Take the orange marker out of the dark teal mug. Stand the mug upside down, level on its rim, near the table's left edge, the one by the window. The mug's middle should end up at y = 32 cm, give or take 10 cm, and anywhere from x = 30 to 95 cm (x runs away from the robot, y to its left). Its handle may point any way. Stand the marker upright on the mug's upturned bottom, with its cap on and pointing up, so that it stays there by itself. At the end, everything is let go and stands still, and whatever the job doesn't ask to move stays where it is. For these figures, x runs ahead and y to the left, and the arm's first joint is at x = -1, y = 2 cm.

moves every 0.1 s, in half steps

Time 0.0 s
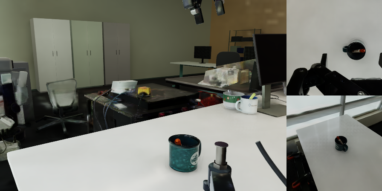C512 R546486413531595508424530442086e608422320

R496522506500510502500
R491544512500520506500
R485570521500532510490
R481588527497540512490
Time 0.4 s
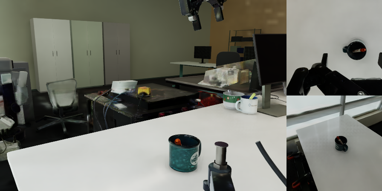C512 R545491414530595506419529449080e607422321

R485578525497534512492
R483580527497536512494
R481580527499540514494
R483566521501536512495
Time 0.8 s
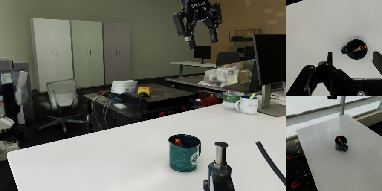C512 R543503418526596500410524463070e604422326

R483572523501538512494
R483578523501540514494
R483568519501536512500
R485576523501538512494
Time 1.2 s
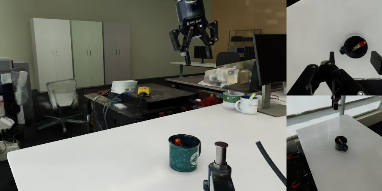C512 R541514421521598497404520479063e602423331

R483580525503540514494
R483568521501536512495
R485574521503538512494
R483578523503540512494
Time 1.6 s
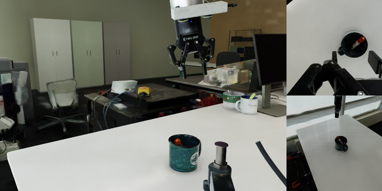C512 R538525425516599495401516496054e599424335

R485568521503536512500
R485576523503538512494
R483580525503540512494
R485568523504536510495
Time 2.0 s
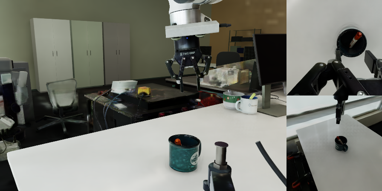C512 R536536428510599495402511514045e597425340

R485574523506538510494
R483576525506538510494
R485570521506536510500
R487564519504532510495
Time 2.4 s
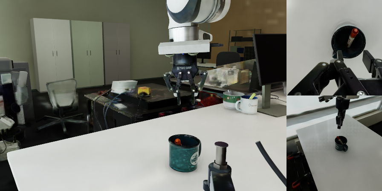C512 R534547431506600497405507529039e594427345

R489556517504530508495
R491546518504526508500
R493538516504524506500
R495526512502518506500
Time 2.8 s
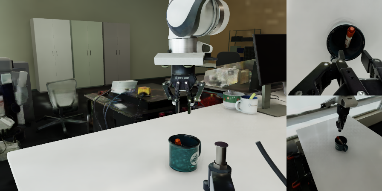C512 R532554433503600498408504540034e592428349

R496522510502516504500
R496518508502514504500
R496518508502514504500
R496520508502514504500
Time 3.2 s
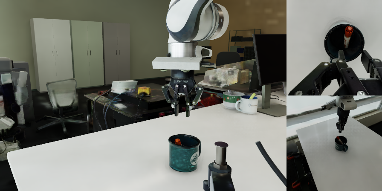C512 R532557434502600499410502544034e592429351

R498520508502514504500
R498518506502512504500
R500512504502508504500
R500508502502506502500
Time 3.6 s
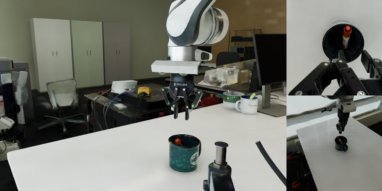C512 R531559435501600499412501547034e591430352

hold
hold
hold
R500530502500498502500
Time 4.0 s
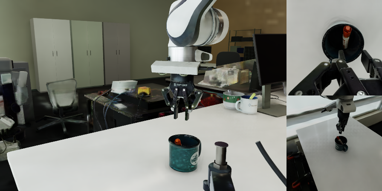C512 R531559435501600500412501548034e591430352

R500560502500492502500
R500562502500490502500
R500576502500488500500
R500576504500488500500
